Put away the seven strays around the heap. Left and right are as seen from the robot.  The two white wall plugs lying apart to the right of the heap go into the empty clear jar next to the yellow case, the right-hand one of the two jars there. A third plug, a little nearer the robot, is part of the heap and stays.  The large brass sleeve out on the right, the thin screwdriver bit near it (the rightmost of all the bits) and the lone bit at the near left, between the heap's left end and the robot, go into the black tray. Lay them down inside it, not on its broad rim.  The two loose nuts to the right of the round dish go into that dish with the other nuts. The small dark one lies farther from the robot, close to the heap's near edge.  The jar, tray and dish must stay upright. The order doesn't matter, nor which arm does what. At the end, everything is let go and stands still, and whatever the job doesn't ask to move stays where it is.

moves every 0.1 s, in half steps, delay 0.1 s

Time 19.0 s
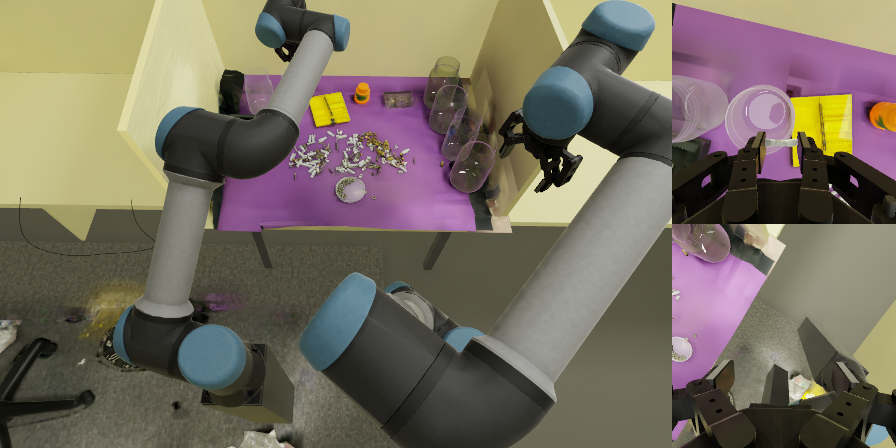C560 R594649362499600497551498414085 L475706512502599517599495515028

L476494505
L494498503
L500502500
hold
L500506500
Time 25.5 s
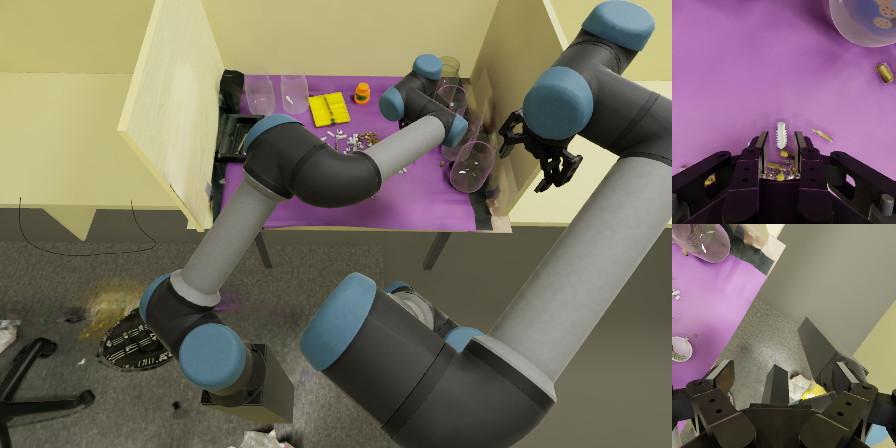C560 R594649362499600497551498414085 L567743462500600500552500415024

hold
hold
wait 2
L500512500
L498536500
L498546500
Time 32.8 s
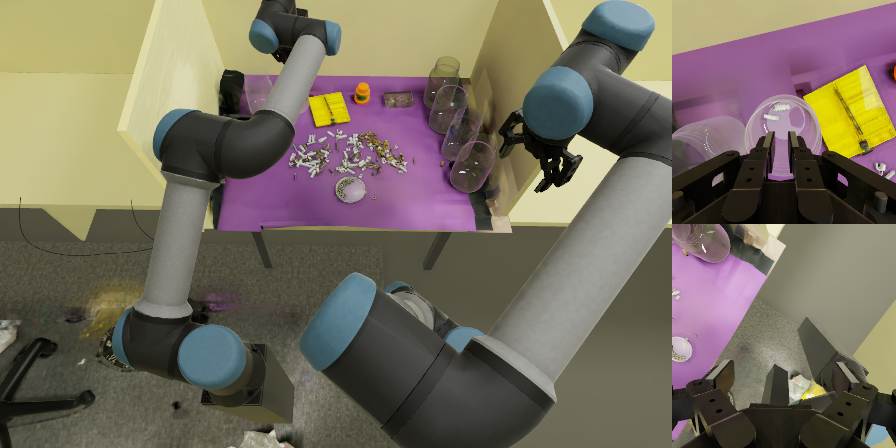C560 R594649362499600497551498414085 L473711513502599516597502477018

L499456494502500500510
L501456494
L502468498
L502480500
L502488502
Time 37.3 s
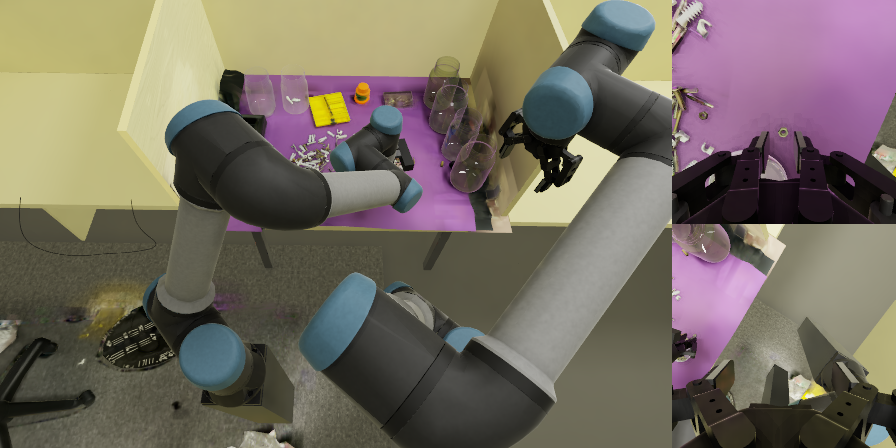C560 R594649362499600497551498414085 L537744417500600500520500402023

L498548498
L498532498
L500512498
L500502500
hold
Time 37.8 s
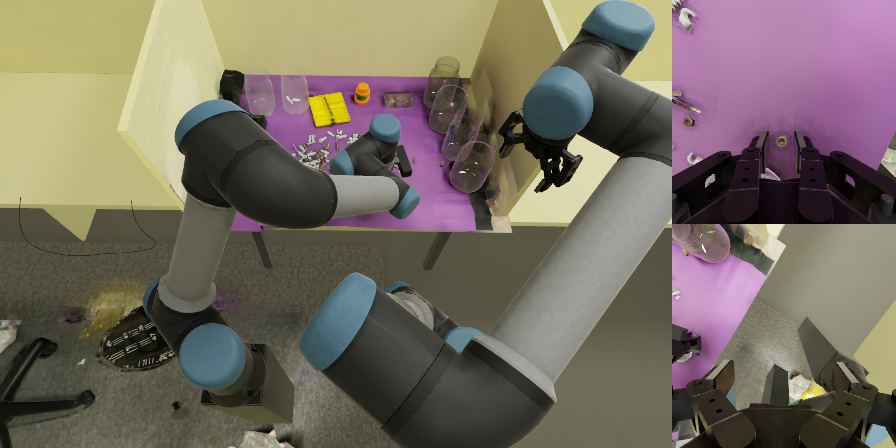C560 R594649362499600497551498414085 L537749416500600500520500402023

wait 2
L500498500500500500477
L500498500500500500477
L500498500500500500477
L500498502500500500490
L500490502500500500490
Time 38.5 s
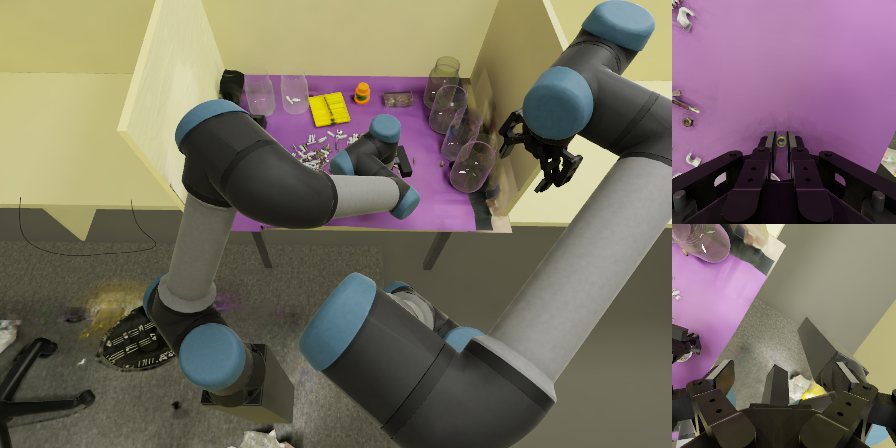C560 R594649362499600497551498414085 L537749416500600500520500402010

L500482502500500500490
L500472500
L500466502
L500462502
L500474502
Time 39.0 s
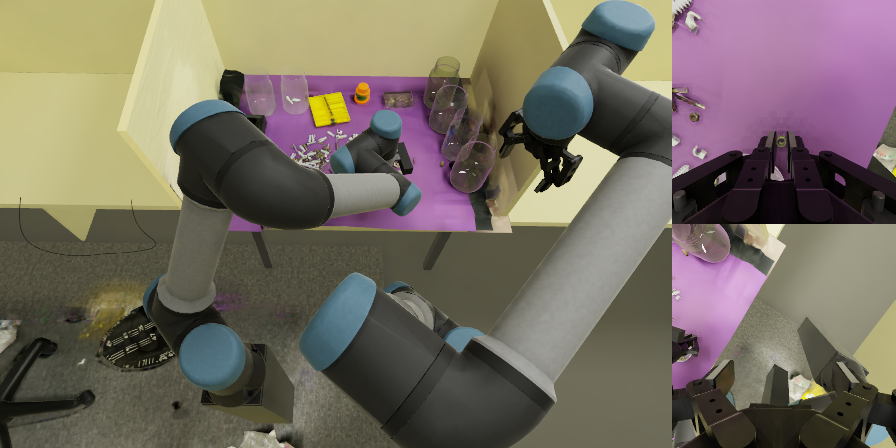C560 R594649362499600497551498414085 L537745416500600500520500402010

L500486502
L502494504
L500494502
L500494502
hold
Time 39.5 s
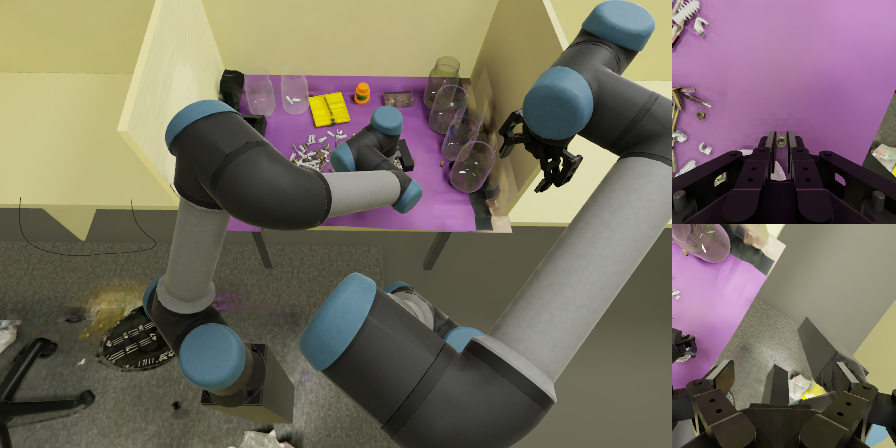C560 R594649362499600497551498414085 L537743416500600500520500402010

hold
hold
L463500514
L393502534
L363502538
L408502523
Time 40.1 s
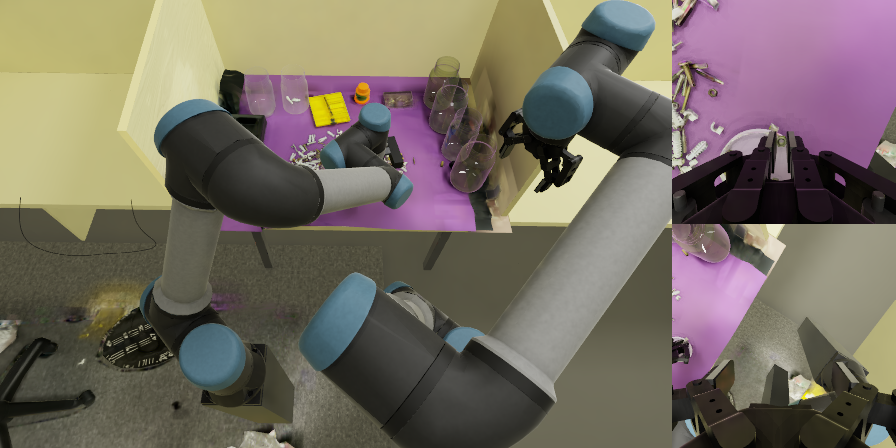C560 R594649362499600497551498414085 L523743421500600500520500402010

L472500505
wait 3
L502506498
L502512500
L502514500
L502516498
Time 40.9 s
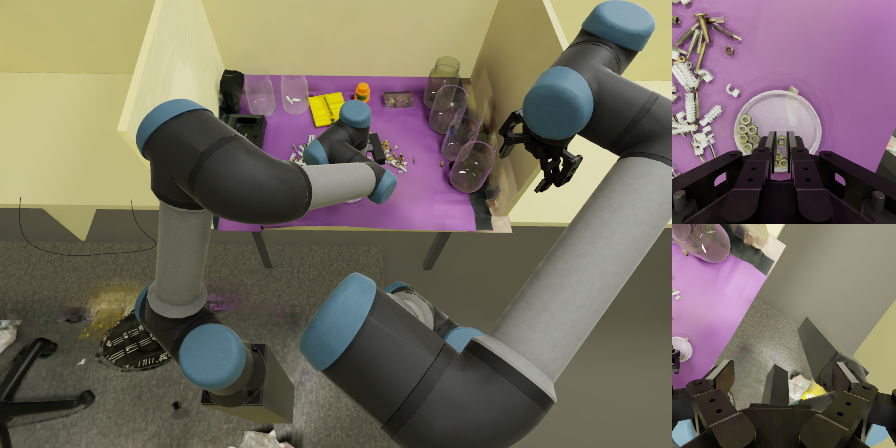C560 R594649362499600497551498414085 L520744422500600500520500402010

L502514498
L502514496
L502512496
L502512496
L500510498498500502514
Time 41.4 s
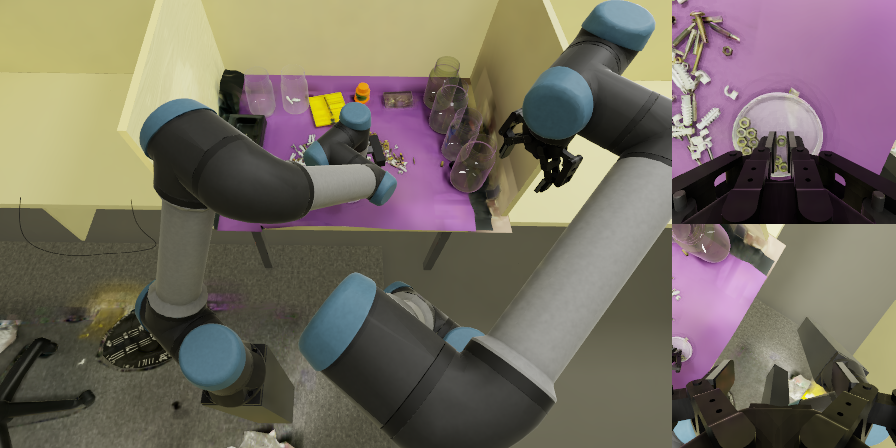C560 R594649362499600497551498414085 L520745422500600501520500402010

L500508498498500502507
L500494498498500500507
L502482498
L502482498
L500490500
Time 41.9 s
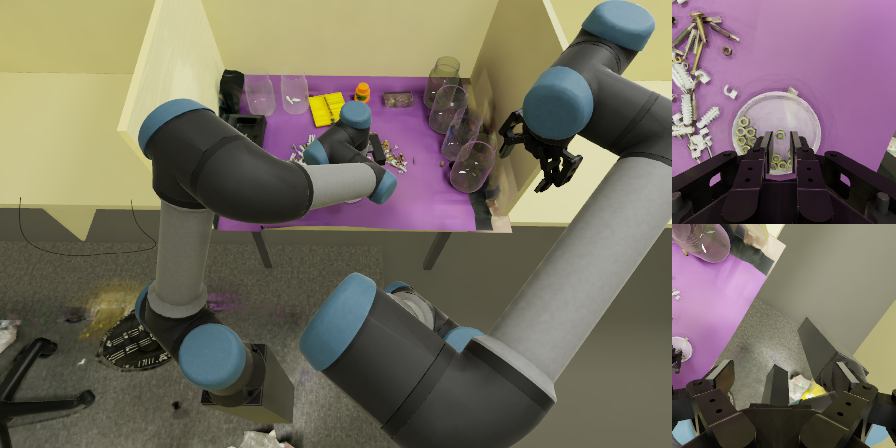C560 R594649362499600497551498414085 L520743422500600500520500402017

hold
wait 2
L511500511
L537498538
L566500567
L584502585
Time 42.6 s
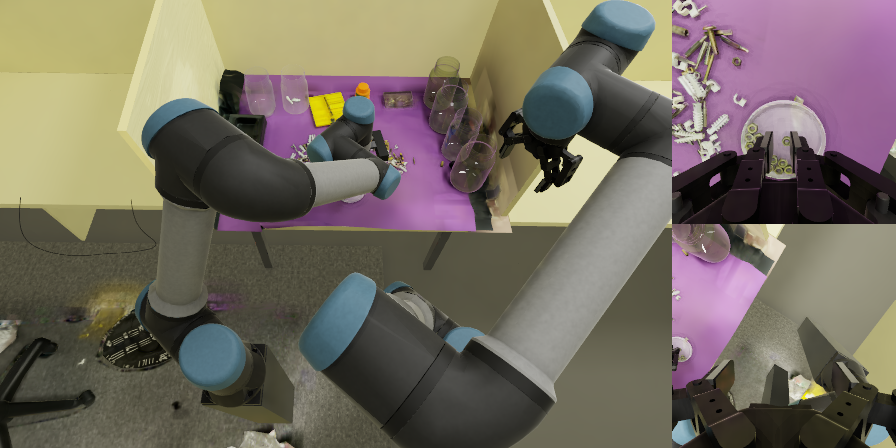C560 R594649362499600497551498414085 L527742430500600500520500402017

L582506579
L559508556
L529508523
L506508503
L502506498
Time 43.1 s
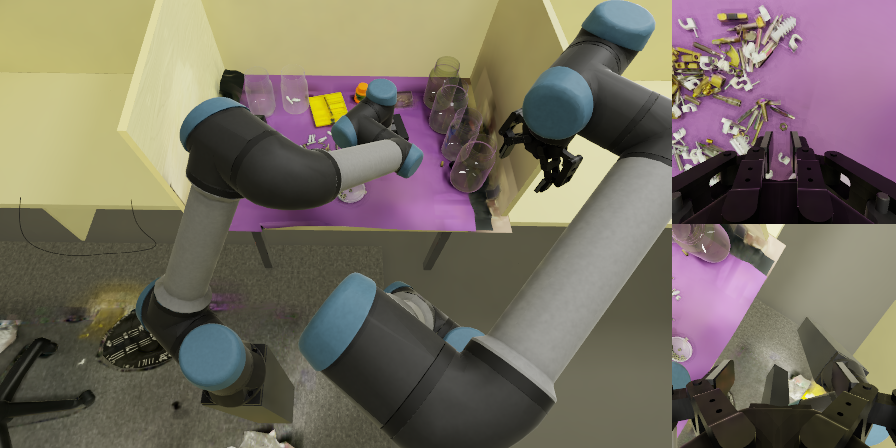C560 R594649362499600497551498414085 L536743439501600500520500402017

L502506498
L500506498
L500506498
L500506498
L500504498
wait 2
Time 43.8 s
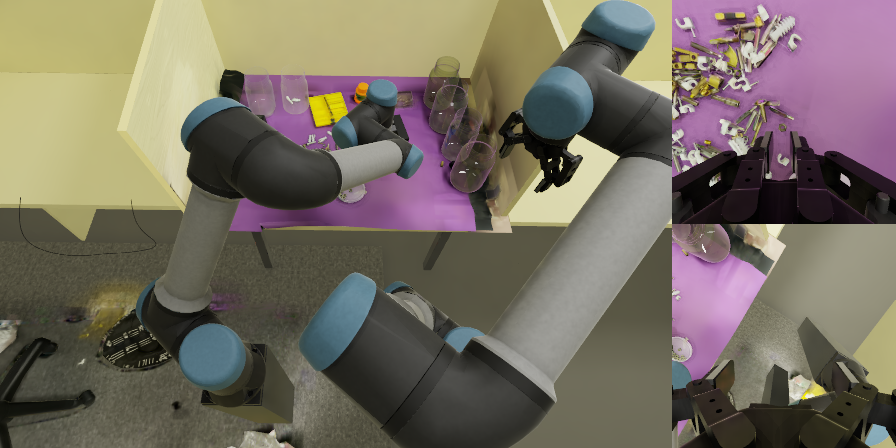C560 R594649362499600497551498414085 L536743439500600500520500402017

hold
L500514498
L502538498
L502546498
L500530498
L500510500
hold
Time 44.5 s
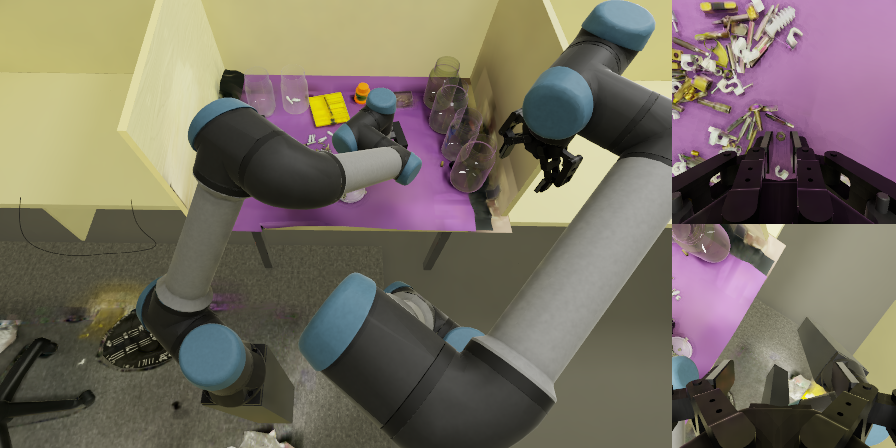C560 R594649362499600497551498414085 L536749438500600499520499402017

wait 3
L500496500
L500496500
L500496500
hold
L500496500500500500483
L500496500500500500483
L500496500500500500484
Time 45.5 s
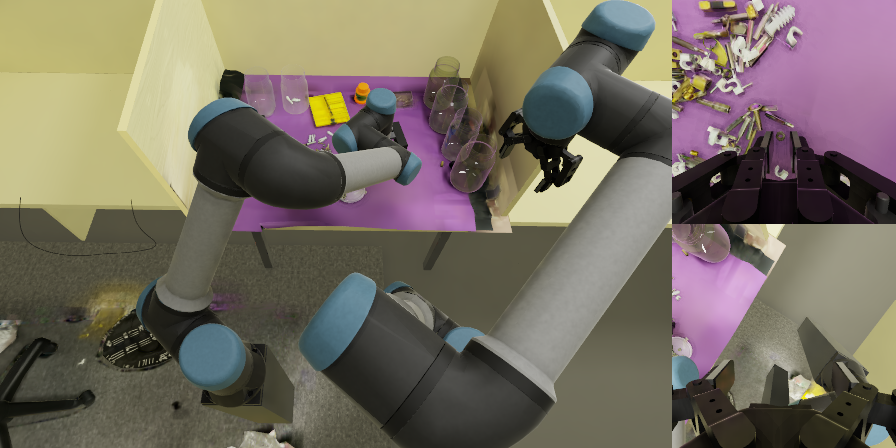C560 R594649362499600497551498414085 L536749438500600499520499402008

L500496502502500500493
L500490502502500500492
L500486500500500500492
L500476500
L502470500
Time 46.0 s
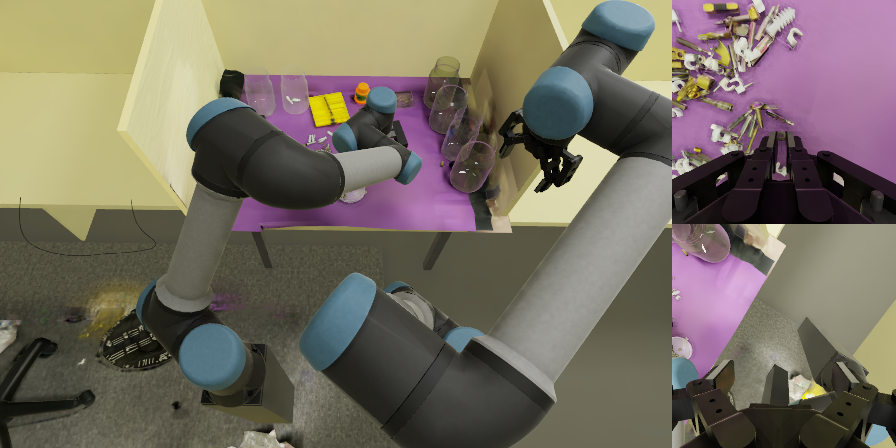C560 R594649362499600497551498414085 L536747438500600500520500402008

L500464502
L500476500
L500488502
hold
hold
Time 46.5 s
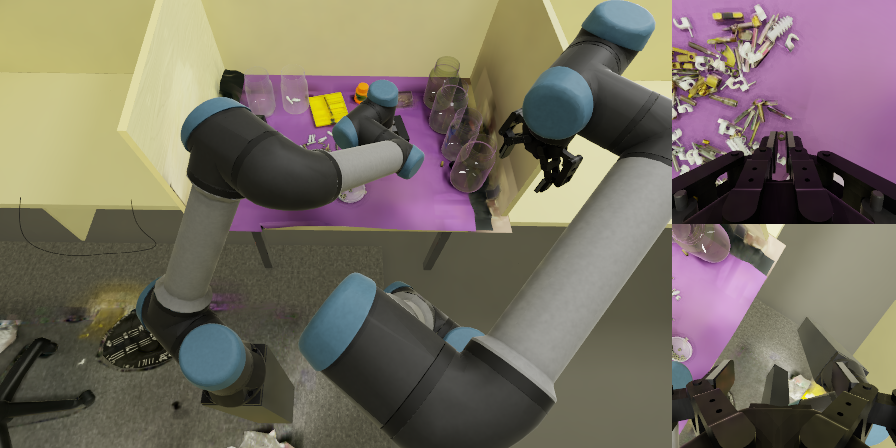C560 R594649362499600497551498414085 L537743438500600500520500402008

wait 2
L478500484
L429500446
L385502411
L389502414
L438502453
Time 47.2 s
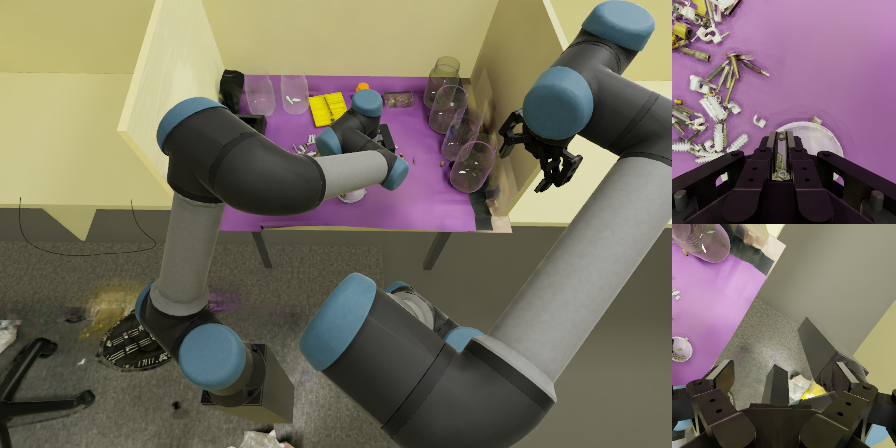C560 R594649362499600497551498414085 L521743426500600500520500402008

L482500486
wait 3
L498506500
L498510500
L498514500
L498516498
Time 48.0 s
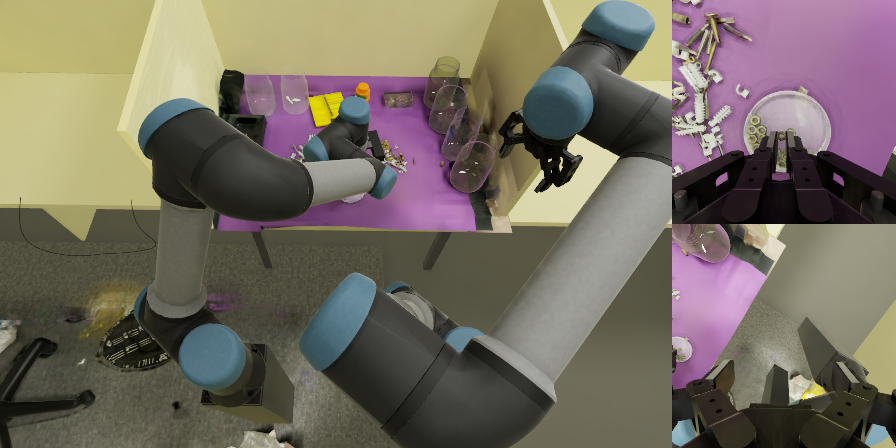C560 R594649362499600497551498414085 L519744425500600500520500402008

L498516498
L498514498
L498512498
L498512498
L496510496500500502514
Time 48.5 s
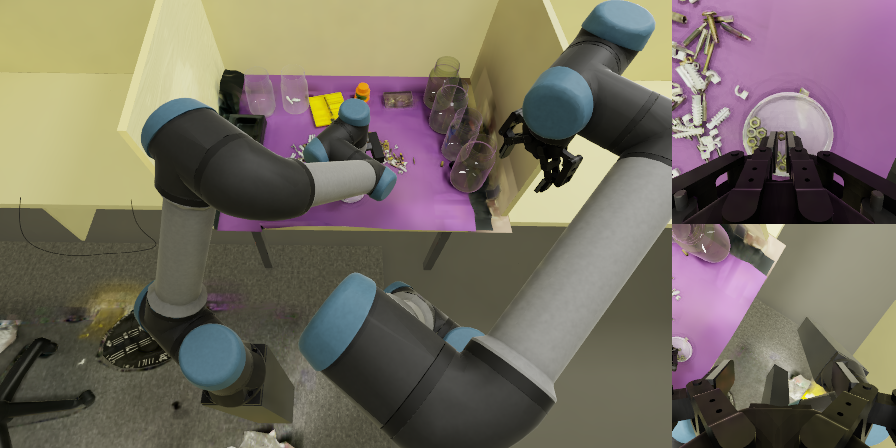C560 R594649362499600497551498414085 L519745425500600500520500402008

L496510496500500502507
L498498496500500500507
L500488498
L500486498498500500511
L498490500498500502512
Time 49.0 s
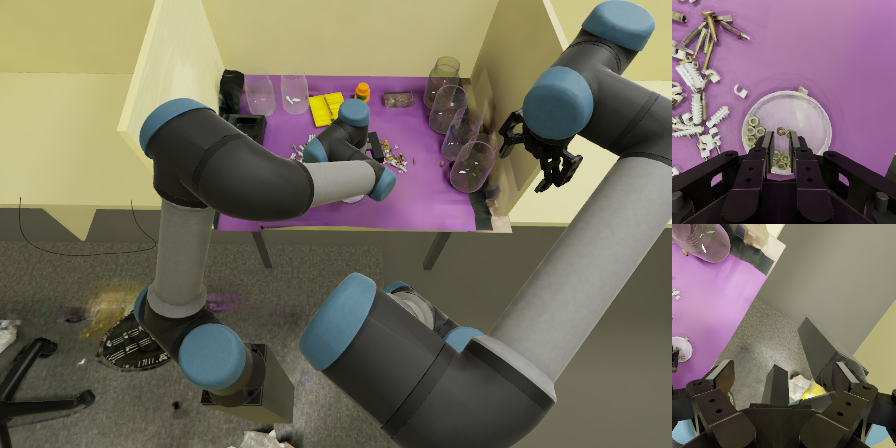C560 R594649362499600497551498414085 L519744424500600500520500402020

L498494500500500500512
L498496500
hold
hold
hold
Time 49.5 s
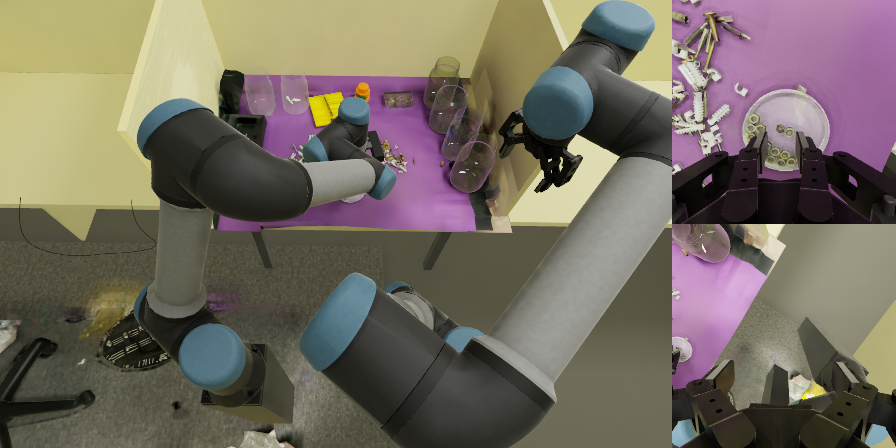C560 R594649362499600497551498414085 L519743424501600500520500402027

L543490523503498488500
L621468558510496465500
L653458573511494454500
L600472545507496471500
L532494512501500492500
L502504498
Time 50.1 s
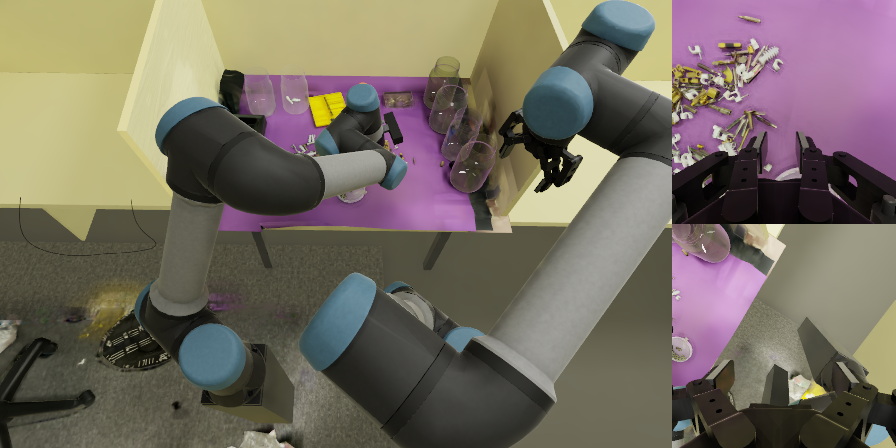C560 R594649362499600497551498414085 L539737434521598506523501403027

L504504498
L504504498
L502504498
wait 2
L515504504502500496500
L551508520504498483500
L597514539507498469500
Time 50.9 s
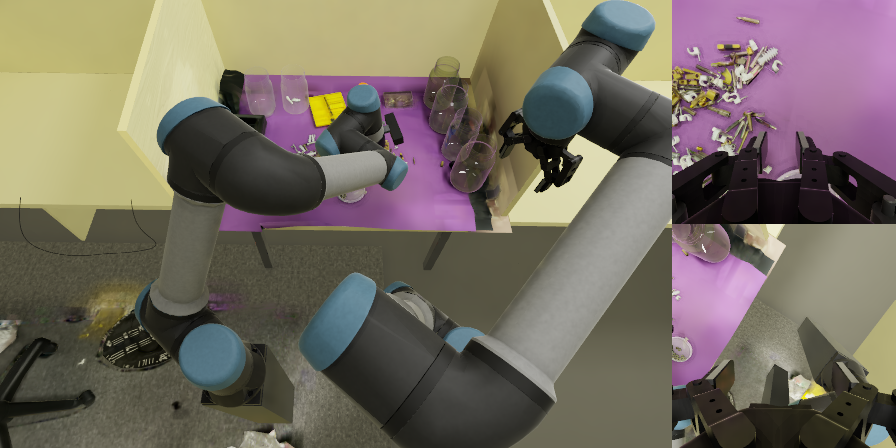C560 R594649362499600497551498414085 L544738436527596507523501403027

L639518554509500455500
L659518556510502447500
L663514548511506442500
L647512533510508445500
L623510520508510451500
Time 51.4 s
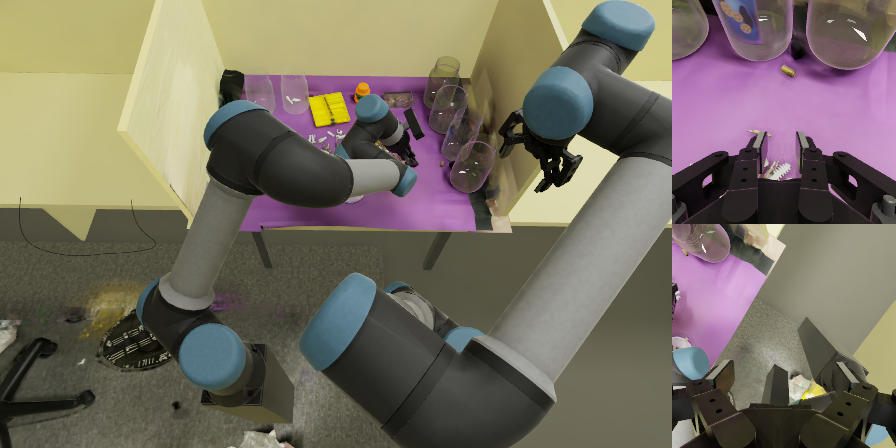C560 R594649362499600497551498414085 L578741447564576513520500402027

L592508510508508461500
L557504504505506475500
L524502499503502490500
L506500499
hold
